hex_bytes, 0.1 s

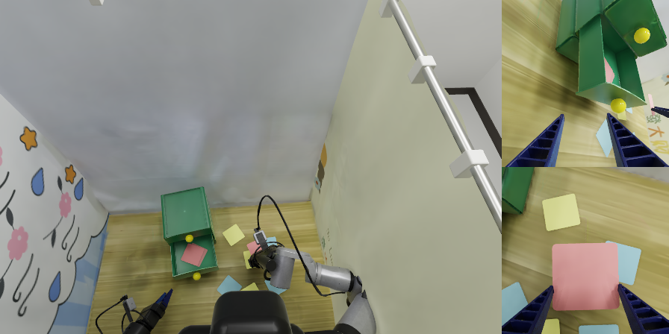R 46 1246 300, -26 87 43, 90 6 43, 76. L -317 1243 144, 32 44 84, 64 -76 15, 52. Camera 1368, 0 87 49, 100 0 0

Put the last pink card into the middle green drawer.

8647437DD8658007835158008008008008008007EB
